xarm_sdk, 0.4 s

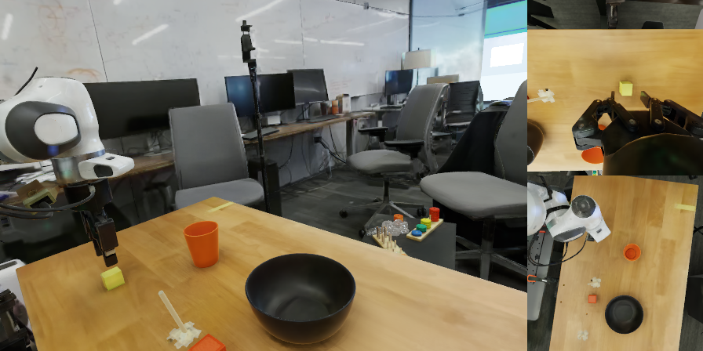R 375 187 67, 0 0 -100, -8 100 0, 59. Camera 311 -454 356, 58 77 -27, 78 -62 -10
arm.set_servo_cartesian([375.3, 187.4, 67.3, 179.7, 0.2, -175.6])
arm.set_gripper_position(595)

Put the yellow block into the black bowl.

arm.set_servo_cartesian([378.3, 191.2, 25.4, 180.2, 0.0, -174.0])
arm.set_gripper_position(608)
